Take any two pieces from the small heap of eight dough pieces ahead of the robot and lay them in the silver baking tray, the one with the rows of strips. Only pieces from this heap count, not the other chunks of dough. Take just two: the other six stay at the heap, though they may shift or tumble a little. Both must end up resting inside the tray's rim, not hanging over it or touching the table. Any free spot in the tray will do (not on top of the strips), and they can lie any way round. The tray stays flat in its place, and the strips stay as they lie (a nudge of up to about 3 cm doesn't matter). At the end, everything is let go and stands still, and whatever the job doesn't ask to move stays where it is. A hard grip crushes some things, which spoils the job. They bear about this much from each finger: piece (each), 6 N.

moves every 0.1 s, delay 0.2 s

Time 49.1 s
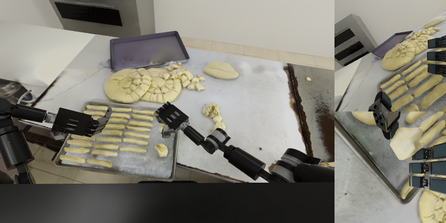C557 R500706355506600495505495400053e596640274 L398666355469532590595504531114e383641272 E500556

R499510500
R500510500
R499512500
R499513500
R499512500
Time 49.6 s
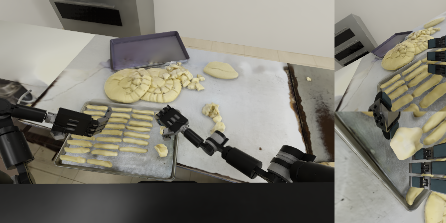C557 R500713355506600495506495400053e592639276 L398666355469532590595504531114e383641272 E500556

R499510500
R498504500501499500513
R499499500501499500513
R499499501
R500500500
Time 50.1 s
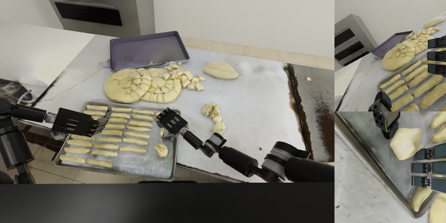C557 R499716355505600496507496400066e588638278 L398666355469532590595504531114e383641272 E500556

hold
hold
hold
hold
R504498498500500500517
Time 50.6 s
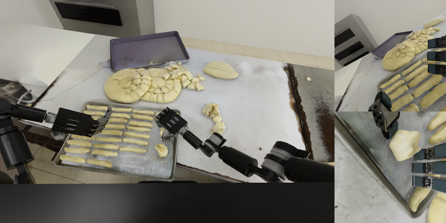C557 R499716355505600496507496400064e589638277 L398666355469532590595504531114e383641272 E500556

R508496495500500500517
R506490497500500500505
R503486499
R501469500
R501456500
R502451500
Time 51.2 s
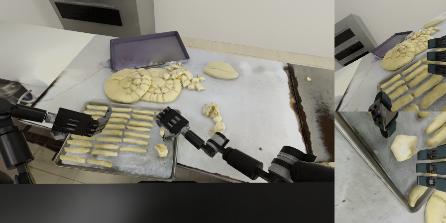C557 R500708354506600496508496400081e596640274 L398666355469532590595504531114e383641272 E500556

R502452499
R502473499
R501494499
hold
hold
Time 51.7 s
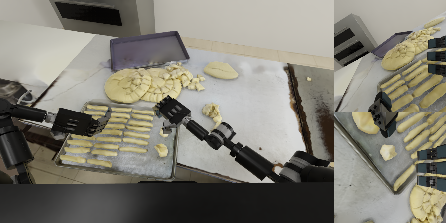C557 R500690354505600496507496400081e603642272 L398666355469532590595504531114e383641272 E500556

hold
hold
hold
hold
hold
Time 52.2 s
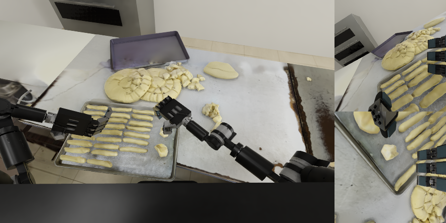C557 R500690354505600496507496400081e603642272 L398666355469532590595504531114e383641272 E500556

hold
hold
hold
hold
hold
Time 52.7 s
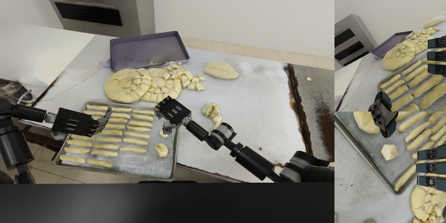C557 R500690354505600496507496400081e603642272 L398666355469532590595504531114e383641272 E500556

hold
hold
hold
hold
hold
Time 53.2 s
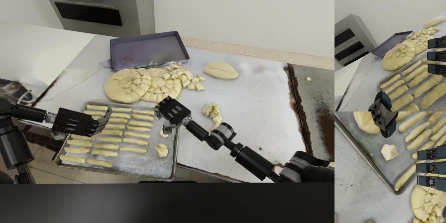C557 R500690354505600496507496400081e603642272 L398666355469532590595504531114e383641272 E500556

done
